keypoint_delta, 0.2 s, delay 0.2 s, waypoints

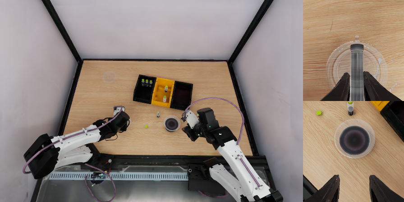R 182 807 300, -38 82 42, 73 -1 68, 35. L -173 904 380, 8 79 61, 99 0 -13, 15. Camera 968, 0 87 49, 100 0 0

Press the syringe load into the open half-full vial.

R499500500499502496506501502 L501515501484500500514501496
